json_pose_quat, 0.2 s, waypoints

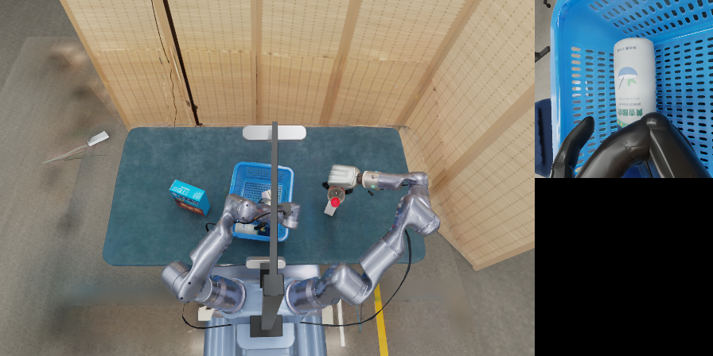R 385 -265 268, -31 6 -95, 28 96 -3, 55, tips -36 86 119, -50 132 130, -45 78 79, -57 79 65, -69 78 49. L 317 38 73, -55 40 -73, 76 -12 -64, 63, tips 18 85 126, 34 137 138, 36 77 86, 48 79 70, 62 79 57. Camera -173 14 1372, 48 -1 -88, 1 -100 2
{"right": {"position": [0.385, -0.265, 0.268], "rotation": [0.160, -0.143, -0.977, -0.008], "gripper": 0.055, "thumb": [-0.036, 0.086, 0.119], "index": [-0.050, 0.132, 0.130], "middle": [-0.045, 0.078, 0.079], "ring": [-0.057, 0.079, 0.065], "little": [-0.069, 0.078, 0.049]}, "left": {"position": [0.317, 0.038, 0.073], "rotation": [0.349, -0.741, -0.564, 0.104], "gripper": 0.063, "thumb": [0.018, 0.085, 0.126], "index": [0.034, 0.137, 0.138], "middle": [0.036, 0.077, 0.086], "ring": [0.048, 0.079, 0.070], "little": [0.062, 0.079, 0.057]}}

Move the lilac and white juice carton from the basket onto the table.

{"right": {"gripper": 0.009, "thumb": [-0.036, 0.085, 0.119]}, "left": {"position": [0.328, 0.024, 0.116], "rotation": [0.298, -0.784, -0.530, 0.120], "gripper": 0.074, "thumb": [0.018, 0.083, 0.128], "index": [0.034, 0.139, 0.138]}}
